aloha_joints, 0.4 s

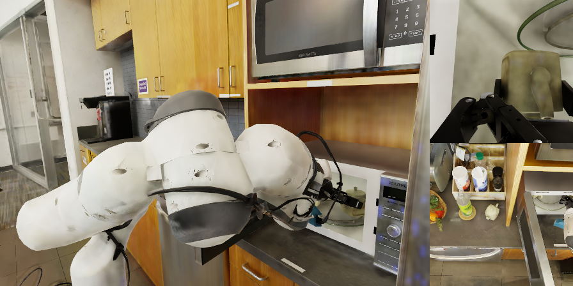R joints 81 -61 -102 -119 -144 137 94, 650 -349 145, 74 -51 -45, 55 83 -3, 65. Camera -231 -559 504, 74 65 -19, 65 -76 -4
[1.411, -1.066, -1.778, -2.082, -2.519, 2.397, 1.636, 0.75]

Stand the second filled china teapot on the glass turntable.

[1.533, -1.159, -1.832, -1.929, -2.525, 2.485, 1.565, 0.29]
